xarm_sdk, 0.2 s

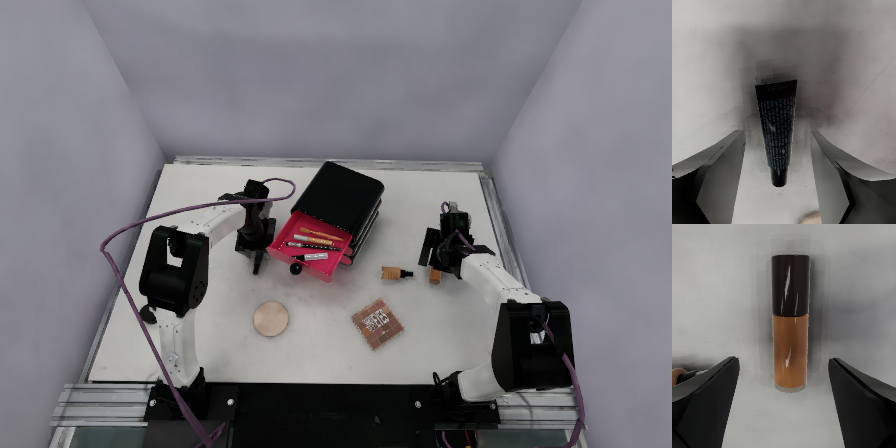R 351 -308 69, 55 -15 -82, -26 -97 0, 66. L 394 203 23, 20 -2 -98, -5 -100 1, 51. Camera -99 0 938, 55 -2 -84, 0 -100 3
right.set_servo_cartesian([351.4, -307.5, 68.6, 179.7, -34.5, -14.9])
right.set_gripper_position(630)
left.set_servo_cartesian([394.4, 203.1, 23.0, 179.2, -11.8, -2.8])
left.set_gripper_position(491)

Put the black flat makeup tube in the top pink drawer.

right.set_servo_cartesian([351.5, -307.2, 68.7, 179.7, -34.5, -14.9])
right.set_gripper_position(635)
left.set_servo_cartesian([386.4, 206.1, 13.4, 179.7, -10.7, -2.8])
left.set_gripper_position(502)
